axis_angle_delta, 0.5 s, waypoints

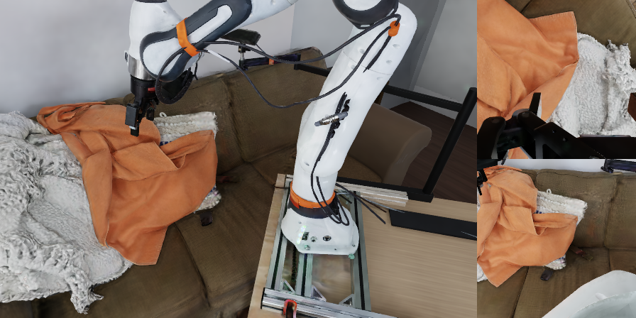R 14 493 579, -3 24 -97, -100 -1 2, 88. Camera -672 38 1041, 78 20 -59, 24 -97 0

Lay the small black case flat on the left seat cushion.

position: 7.4 -5.2 -17.2; rotation: -0.14 0.04 -0.99 20.7
